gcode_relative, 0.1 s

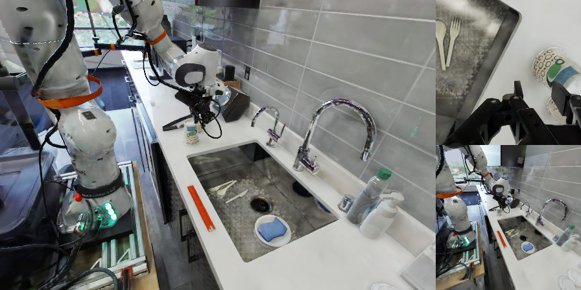R 401 231 334, -1 20 -98, -49 85 18, 40. Camera 127 -585 811, 34 75 -57, 92 -38 5

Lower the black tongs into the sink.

G91 G1 X-4.0 Y12.4 Z0.3 A0.0 B-0.1 C0.2 S39.6
